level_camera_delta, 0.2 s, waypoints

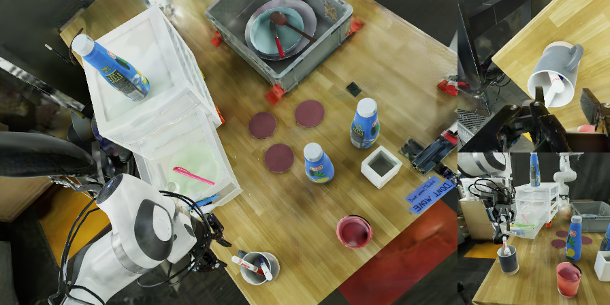R -295 800 9, 30 90 -32, 13 30 95, 40. Camera 979, -32 90 30, 94 33 0

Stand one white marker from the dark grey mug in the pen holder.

R504497501502500499501
